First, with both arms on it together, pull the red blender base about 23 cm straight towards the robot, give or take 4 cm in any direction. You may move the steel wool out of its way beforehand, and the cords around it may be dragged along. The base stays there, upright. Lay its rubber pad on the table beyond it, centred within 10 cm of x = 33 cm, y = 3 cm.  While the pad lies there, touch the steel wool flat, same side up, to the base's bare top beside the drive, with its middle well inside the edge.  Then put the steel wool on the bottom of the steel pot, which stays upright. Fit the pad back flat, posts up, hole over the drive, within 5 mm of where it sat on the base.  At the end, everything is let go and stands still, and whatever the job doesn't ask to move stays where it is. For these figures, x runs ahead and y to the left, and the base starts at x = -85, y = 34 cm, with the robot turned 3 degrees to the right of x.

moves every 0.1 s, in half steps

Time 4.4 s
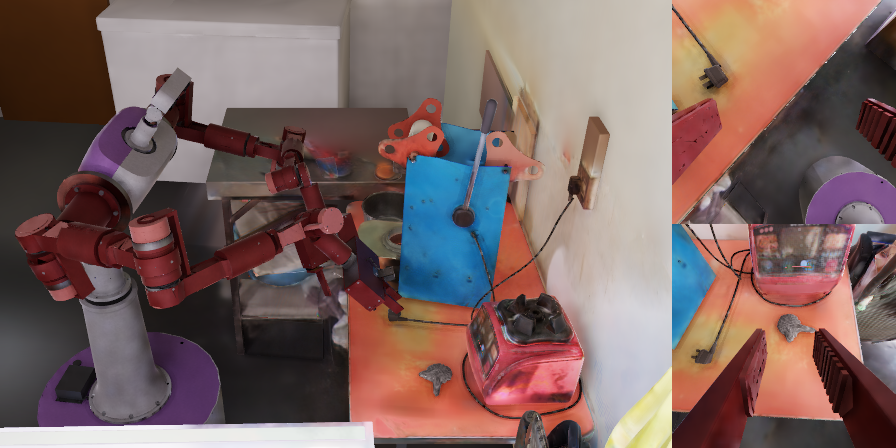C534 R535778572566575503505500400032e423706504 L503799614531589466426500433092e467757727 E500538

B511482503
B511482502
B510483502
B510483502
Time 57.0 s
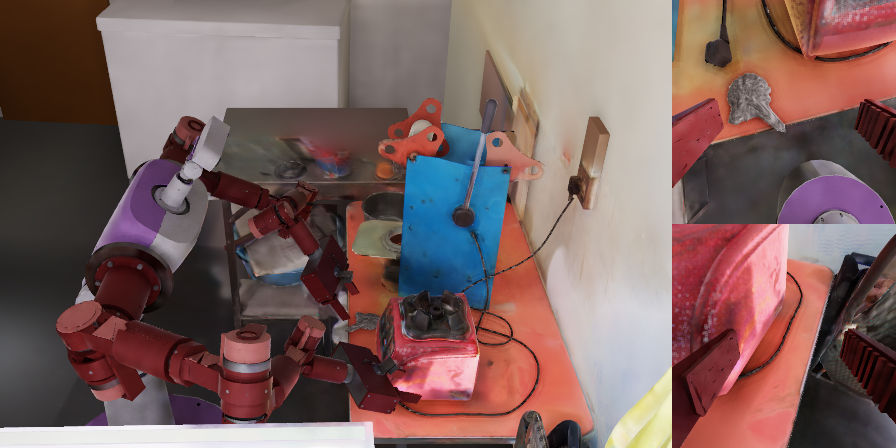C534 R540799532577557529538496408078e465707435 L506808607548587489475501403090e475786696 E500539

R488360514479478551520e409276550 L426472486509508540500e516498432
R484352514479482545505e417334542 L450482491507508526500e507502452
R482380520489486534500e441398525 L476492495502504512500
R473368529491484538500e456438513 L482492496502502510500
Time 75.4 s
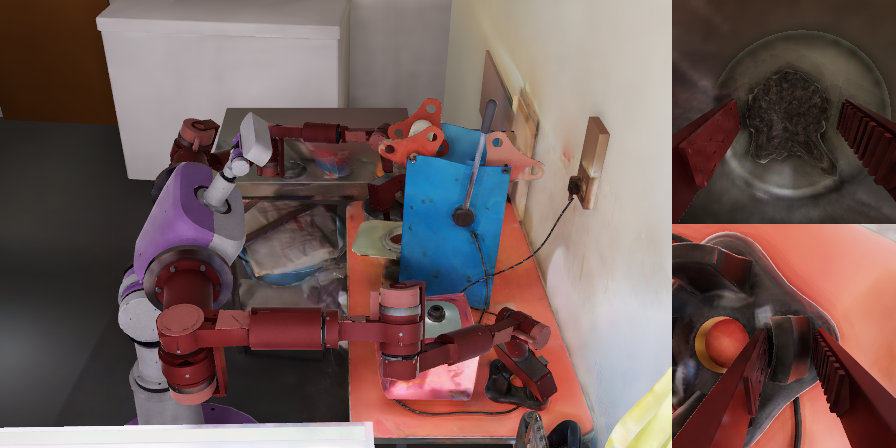C534 R616829553537591519546500411030e527724480 L545828725515598485430500429065e445765750 E500539

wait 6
R500482500 L500484498
R500464500 L500468500
R502434500 L502442500498498498500
R502412500 L502420500495498495500
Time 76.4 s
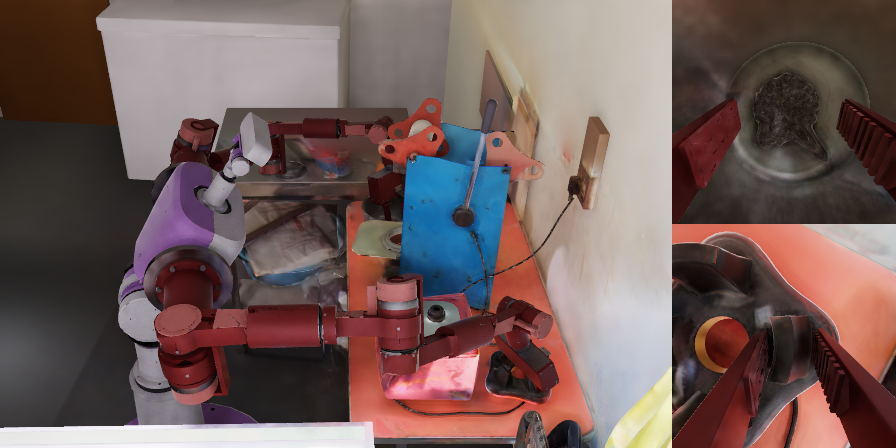C534 R616819553537591519547500412030e526719479 L545820725515597484430499429065e445763751 E500539

R502386500 L495402503493500493500
R500376498 L489398504493500491500
R502370498 L464420512495500493500
R502366500 L440442519
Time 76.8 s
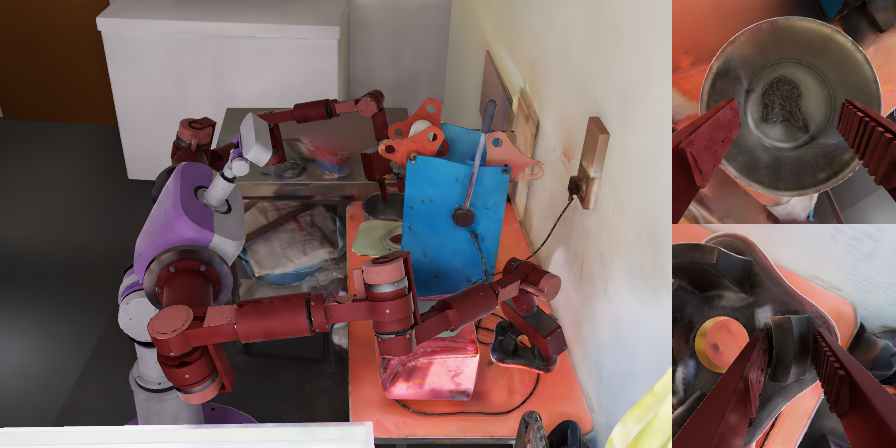C534 R615793553537591519547500412030e523707477 L540801726520596480429500429065e441758755 E500539

R489372502500498500490 L449464516
R479372507 L462478512
R445406513498490500490 L483490507
R414436519498484500490 L496498501
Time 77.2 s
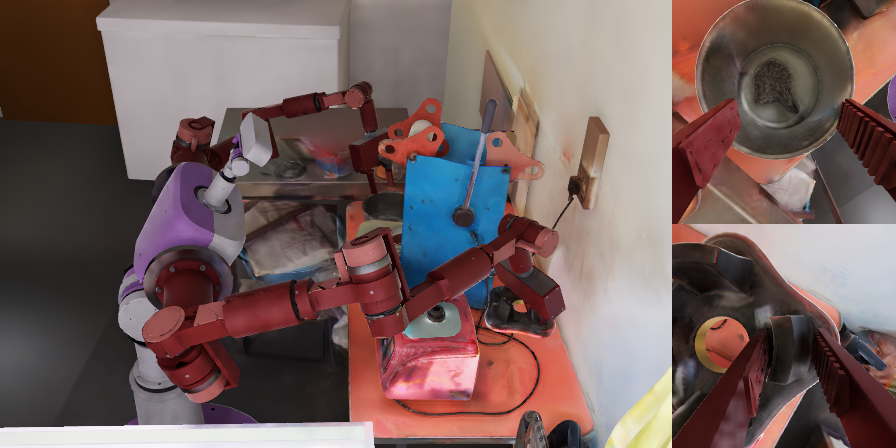C534 R607770556536591521551499414030e518695474 L533797728521596480430500429065e435757758 E500539

R397466522498480498490e472464447
R393484521498480498490e474472447
R389494521498480500490
R389498523498480500490
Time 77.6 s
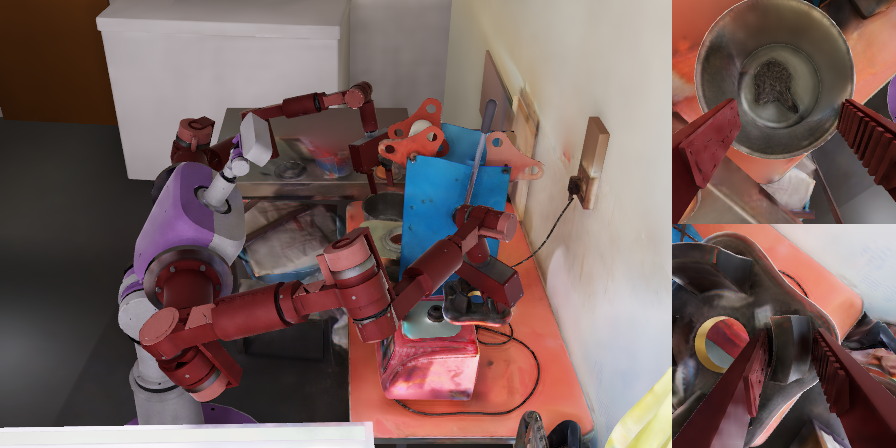C534 R584768561533591524564498423030e512688465 L533797728520596480430500429065e435757758 E500539

R399498520498482498490
R410500518496482497490
R442510511498488500490
R466520507
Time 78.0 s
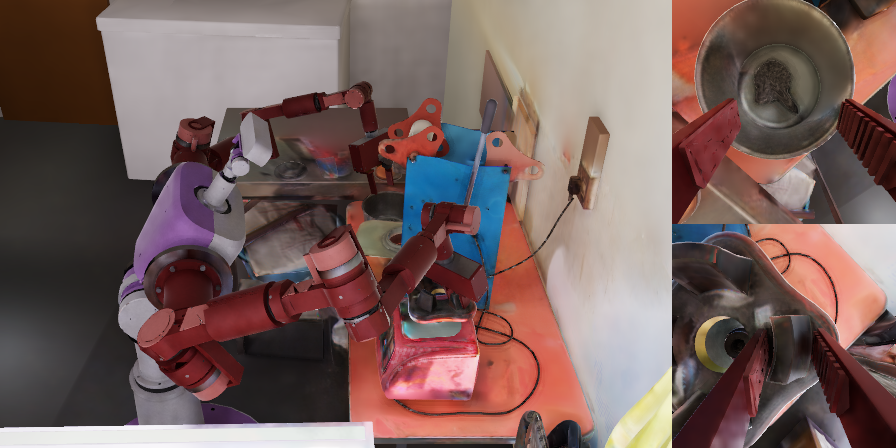C534 R567769564531591526571496430030e509685462 L533797728520596480430500429065e435757758 E500539

R485528504
R496532501500498500490
R498518500
R498504500
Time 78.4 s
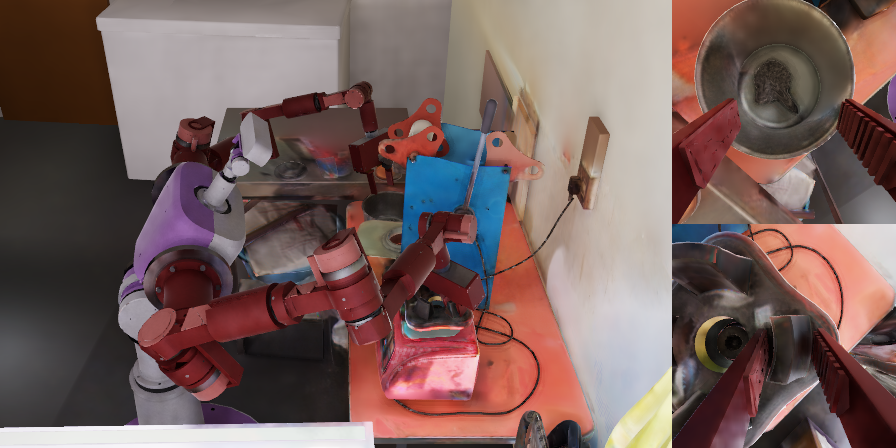C534 R566774564530592526572496431030e510686462 L533797728520596480430500429065e435757758 E500539

hold
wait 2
R500514500
R498528500498504502490
R494526501
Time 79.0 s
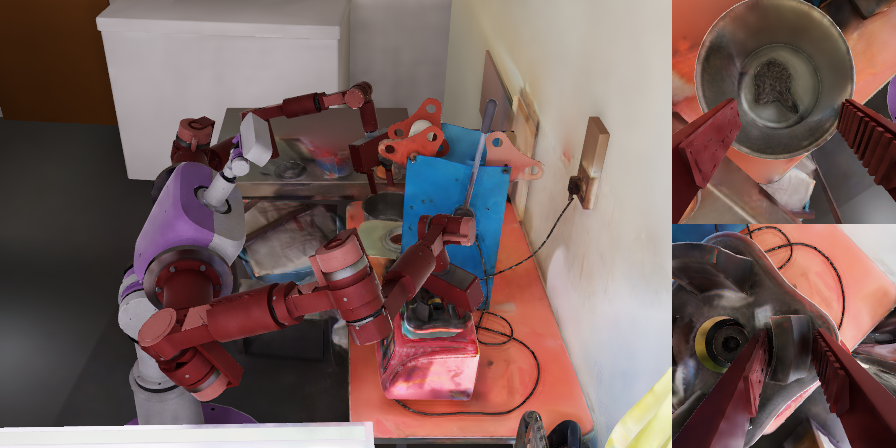C534 R566777564530592526571496429030e510687462 L533797728520596480430500429065e435757758 E500539

R491516503
R496514501
R500514500
R501510496
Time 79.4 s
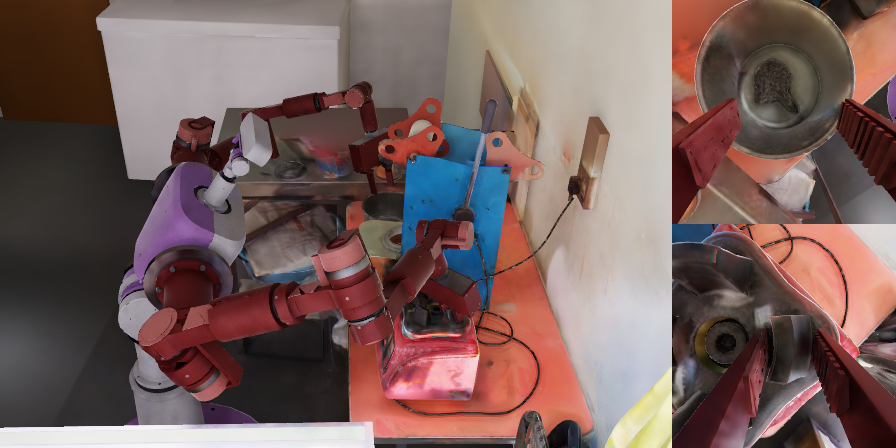C534 R565779564531592525570496429030e511687463 L533797728520596480430500429065e435757758 E500539

R499504494
R504500499
R510500504
R505502497
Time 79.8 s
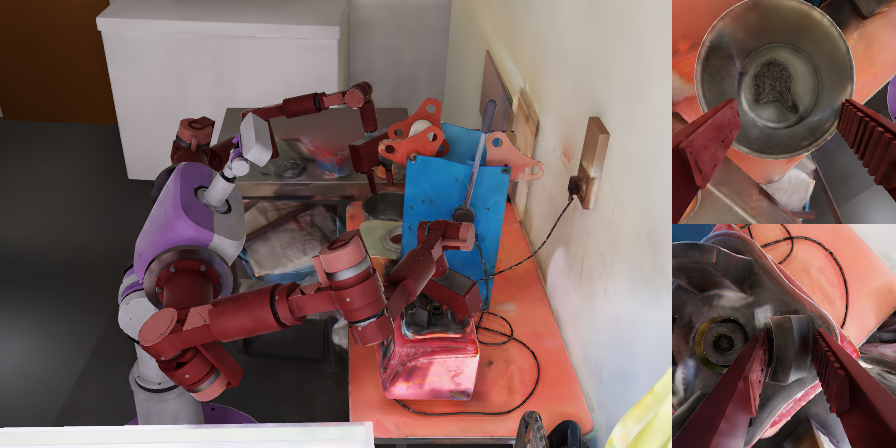C534 R566780564530592525571496429030e511688462 L533797728520596480430500429065e435757758 E500539

R498502489
R501500494
R508498499
R506504501502498502490
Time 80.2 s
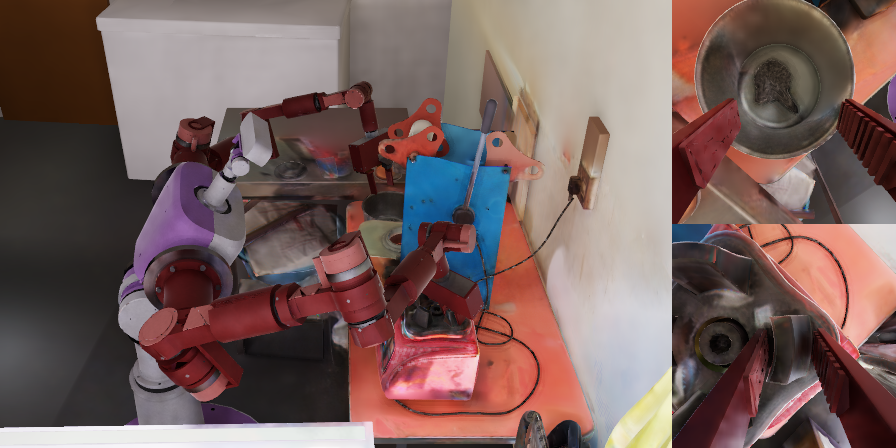C534 R566780564530592526571497430030e511688462 L533797728520596480430500429065e435757758 E500539

R500510500505500505490
R498512502505500505490
R498514502505500505490
R498514502505500505490
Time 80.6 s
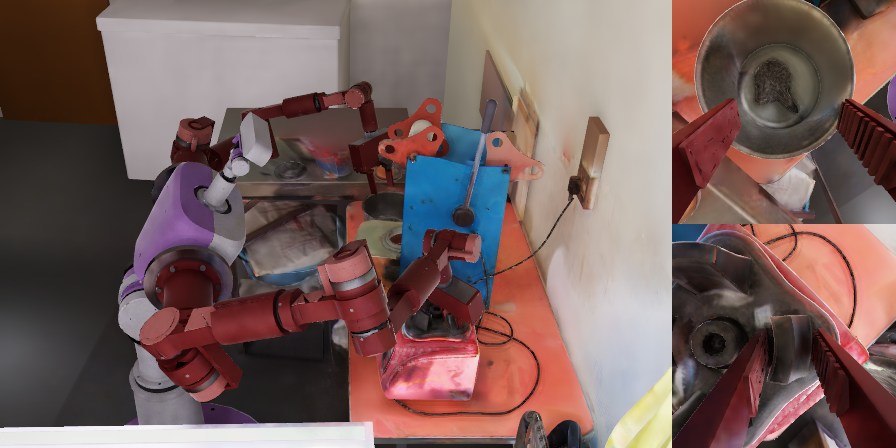C534 R566783564527592529571502429030e512691460 L533797728520596480430500429065e435757758 E500539

R498514500505500505490
R500510500
hold
hold
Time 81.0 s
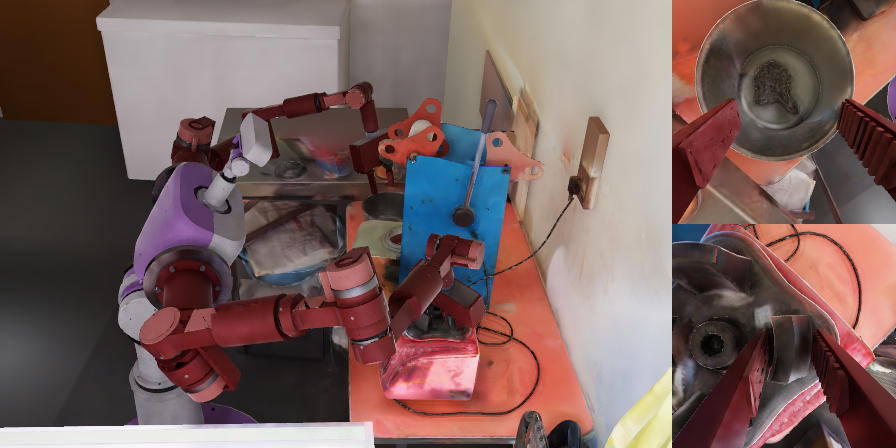C534 R566783564525591532570505429029e512693458 L534797728520596480429500429065e435757758 E500539

hold
hold
R498500500500500500514
R498500500500500500514
R500502500500500500506
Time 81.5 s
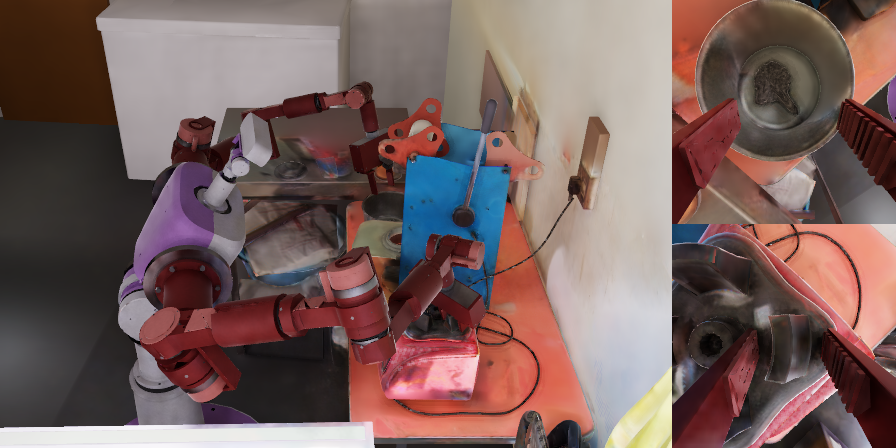C534 R566783563525591532570505429043e512693458 L534797728520596480429500429065e435757758 E500539

hold
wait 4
R497484495
R492468489
R482456483500498500518
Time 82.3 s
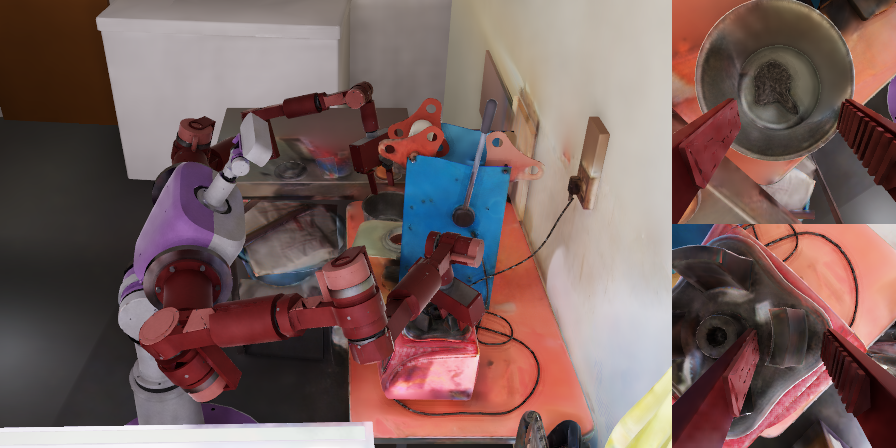C534 R565780562525592531570505429050e510691456 L534797728520596480429500429065e435757758 E500539

R475448478500498500518
R462444472500500500505
R449444466
R460458473
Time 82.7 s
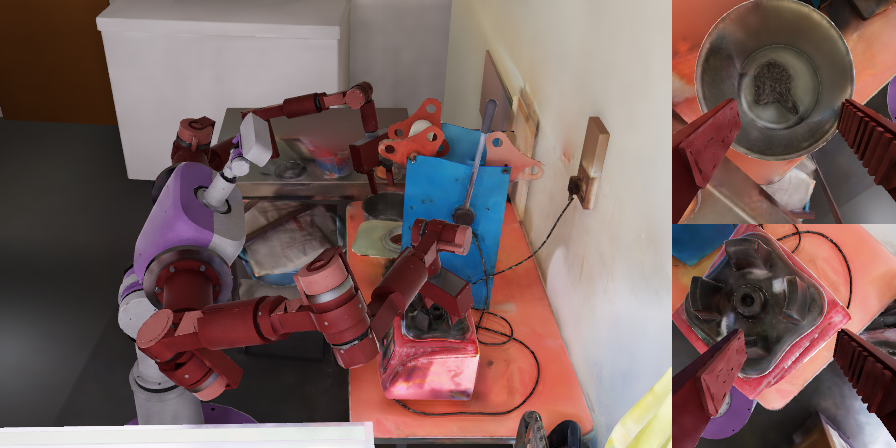C534 R556769556525592531571505430061e504686449 L534797728520596480429500429065e435757758 E500539

R471468481
R485484492
R496494497
hold
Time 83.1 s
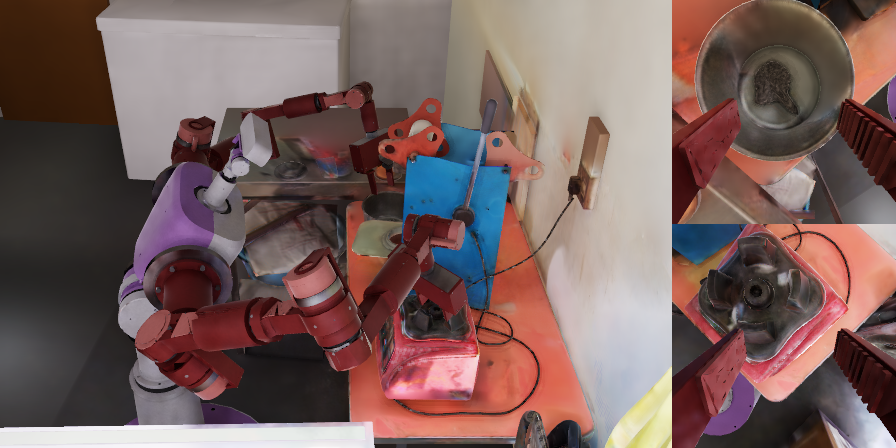C534 R554765554525591532571505430061e501684446 L534797728520596480429500429065e435757758 E500539

hold
hold
hold
hold
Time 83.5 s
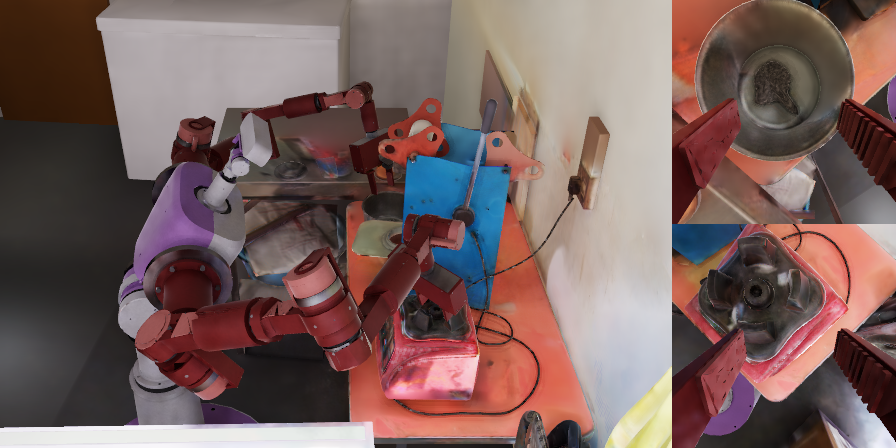C534 R554765554525591532571505430061e501684446 L534797728520596480429500429065e435757758 E500539

hold
hold
hold
hold
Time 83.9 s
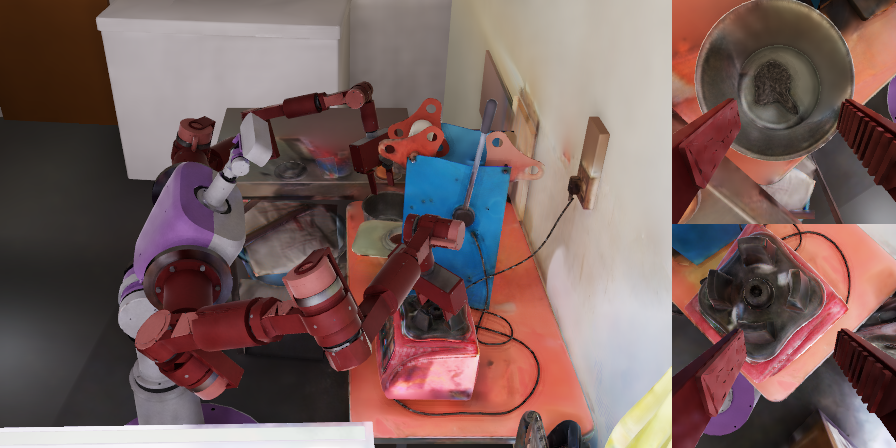C534 R554765554525591532571505430061e501684446 L534797728520596480429500429065e435757758 E500539

hold
hold
hold
hold
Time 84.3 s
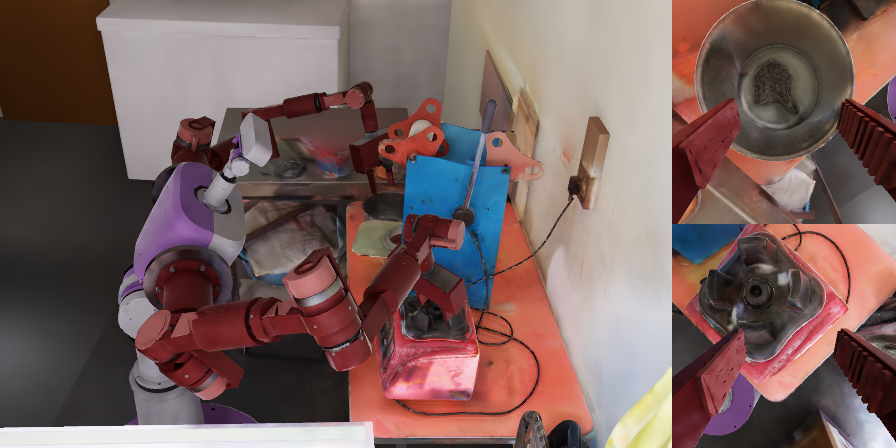C534 R554765554525591532571505430061e501684446 L534797728520596480429500429065e435757758 E500539

done
